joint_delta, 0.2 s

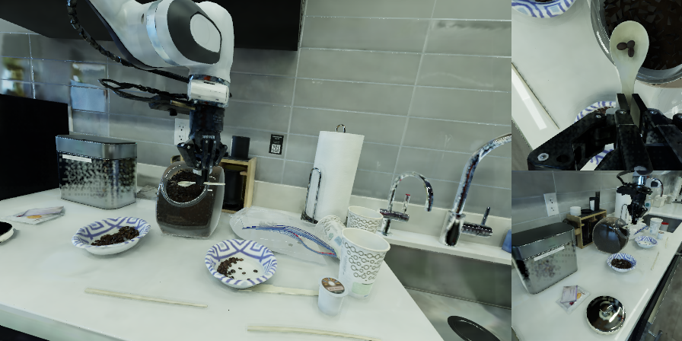R joints 14 10 -8 -110 2 120 94, 596 64 179, -1 1 -100, 100 0 -1, 10. Camera 267 -280 301, 84 51 -18, 54 -84 11

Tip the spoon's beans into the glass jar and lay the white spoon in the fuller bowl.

R504502495502498500501490
